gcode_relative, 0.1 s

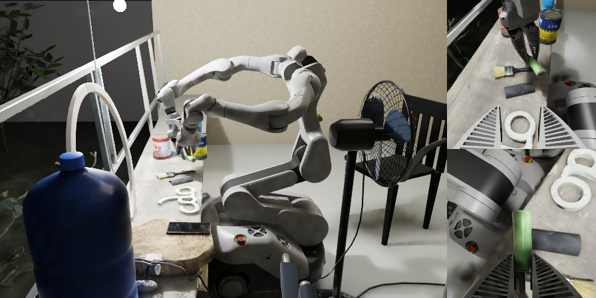R 534 -135 117, -27 19 -94, 86 49 -15, 24. L 536 89 226, 9 -65 -75, -99 -14 -1, 58. Camera 558 1842 877, -11 -93 -34, -99 11 0

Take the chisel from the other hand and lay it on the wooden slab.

T1 G91 G1 X1.2 Y10.5 Z3.5 A-0.3 B-0.1 C-1.8 S12.8
T2 G91 G1 X0.0 Y0.0 Z0.0 A0.0 B0.0 C0.0 S59.7
